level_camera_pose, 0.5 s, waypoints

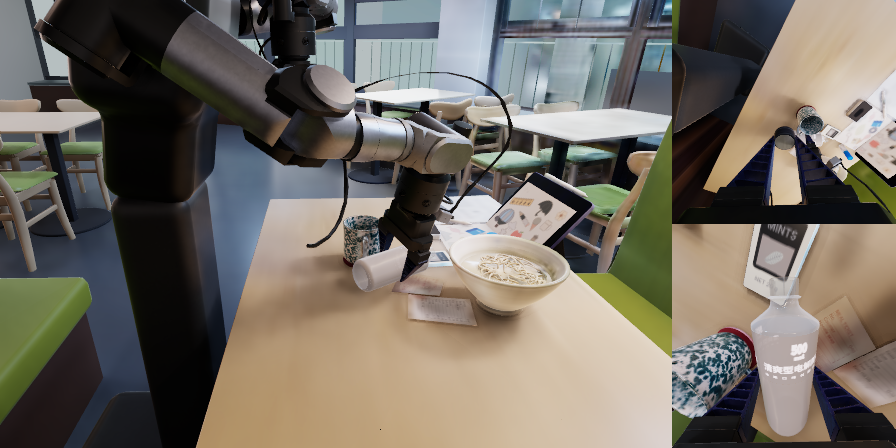R 120 439 802, -15 96 23, 52 27 -81, 66. L -78 188 916, 0 100 -1, 80 0 60, 30. Camera 468, 0 39 92, 100 0 0
R530610451485596523552527419066 L480547479500600499580500560030

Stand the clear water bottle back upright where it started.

R531601448485596523552527419025 L480547479500600499580500560000
